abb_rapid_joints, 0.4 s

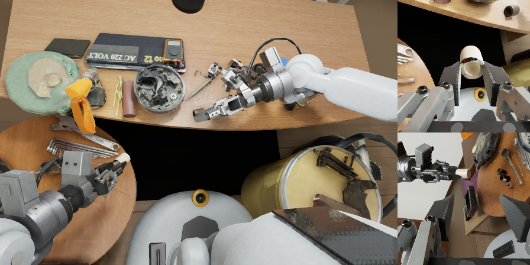R joints -1 50 -67 83 97 -37 -47, 333 76 140, -35 90 -27, 40 -12 -91, 54. L joints 78 24 28 -132 -101 -26 9, 228 269 104, 50 -49 -71, -14 -86 49, 26. Camera 149 201 705, 25 -21 -95, -5 -98 20
T_ROB_R: MoveAbsJ [-0.7,50.4,-67.5,83.1,97.0,-36.7,-46.9], vmax, fine, tool0;
T_ROB_R: g_MoveTo 54.1;
T_ROB_L: MoveAbsJ [77.9,24.2,28.4,-131.7,-101.0,-26.0,9.3], vmax, fine, tool0;
T_ROB_L: g_MoveTo 25.7;

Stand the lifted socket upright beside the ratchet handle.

T_ROB_R: MoveAbsJ [9.7,53.3,-75.4,82.2,86.0,-33.3,-50.7], vmax, fine, tool0;
T_ROB_R: g_MoveTo 55.0;
T_ROB_L: MoveAbsJ [78.7,21.6,28.6,-127.2,-109.8,-20.3,8.4], vmax, fine, tool0;
T_ROB_L: g_MoveTo 14.0;
